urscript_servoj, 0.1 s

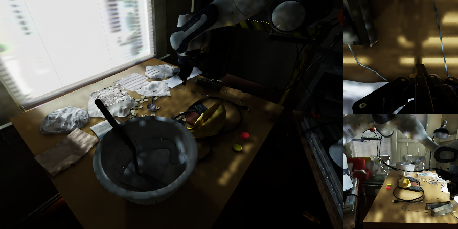R joints -14 61 -24 -72 26 128 -16, 634 -379 18, -1 1 -100, 45 89 0, 0. Camera 474 476 520, 20 -74 -65, -96 -26 0
servoj([-0.2459, 1.0587, -0.4224, -1.2649, 0.4601, 2.2309, -0.2718])
rq_move(254)

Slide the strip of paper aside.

servoj([-0.2530, 1.0930, -0.4173, -1.2210, 0.4628, 2.2303, -0.2627])
rq_move(255)
